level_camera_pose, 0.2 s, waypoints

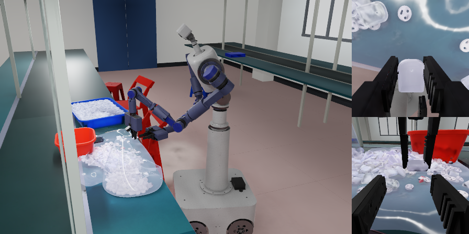R -214 809 1840, -80 0 -59, -59 -1 80, 36. L -266 796 1812, 1 100 0, -59 1 80, 21. Base. Camera 872, 0 34 94, 100 0 0
R446702710420500441441499580036 L433699703501600500441501580021 B500500500

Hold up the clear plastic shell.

R444703710420500441441498580036 L433699703501600500441501581014
